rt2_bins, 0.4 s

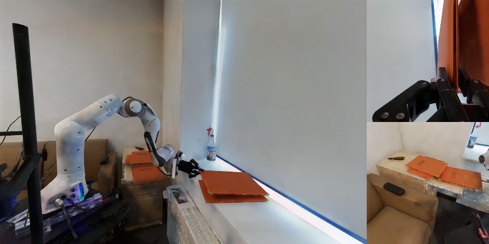R 540 -486 111, 2 -100 -8, 0 8 -100, 17. Camera -348 -858 546, 86 50 -11, 51 -86 3

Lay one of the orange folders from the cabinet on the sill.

0 128 128 128 128 127 129 117
